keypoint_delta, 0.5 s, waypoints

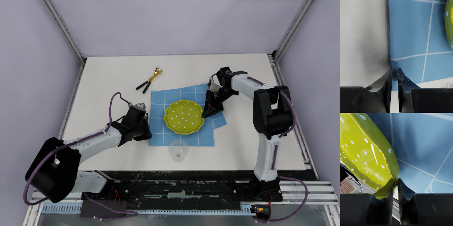R 139 817 454, -56 82 -7, 83 56 -4, 8. L -127 834 360, 26 84 47, 95 -30 1, 8. Camera 860, -3 87 50, 100 3 0

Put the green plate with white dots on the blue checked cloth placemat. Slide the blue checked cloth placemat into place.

R496500507504502512490494514 L498500499496502498511498498
